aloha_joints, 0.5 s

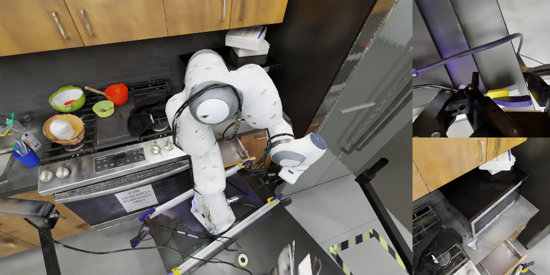R joints -114 -13 -3 -162 8 137 80, 287 -125 212, -12 17 -98, 90 -39 -18, 62. Camera -222 -354 1039, 36 57 -74, 85 -53 0
[-1.987, -0.232, -0.053, -2.831, 0.131, 2.399, 1.403, 0.70]

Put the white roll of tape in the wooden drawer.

[-2.020, -0.215, -0.069, -2.808, 0.099, 2.391, 1.422, 0.70]
